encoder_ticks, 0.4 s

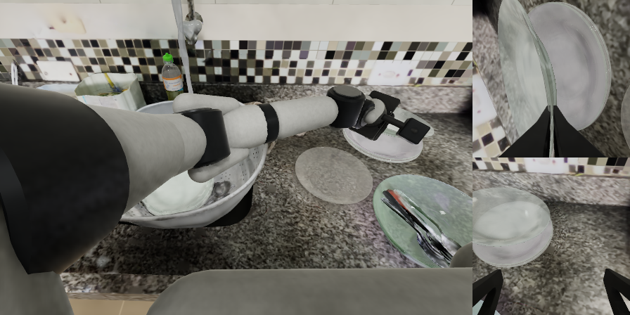R joints 36 58 80 -121 59 56 -38, 421 -520 216, 88 8 -47, 9 -100 0, 89. L joints -53 -13 -66 -68 -34 14 -38, 541 -314 132, 39 -62 -68, -45 51 -73, 2. Torso joints 707. Base. Camera 63 57 509, 70 0 -72, -1 -100 0
2462,2703,2957,670,2719,2681,1617,89,1448,1901,1299,1270,1662,2209,1611,2,707,0,0,2048

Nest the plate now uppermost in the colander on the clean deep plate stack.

2462,2703,2957,670,2719,2681,1617,89,1450,1893,1299,1278,1660,2209,1613,0,707,0,0,2048
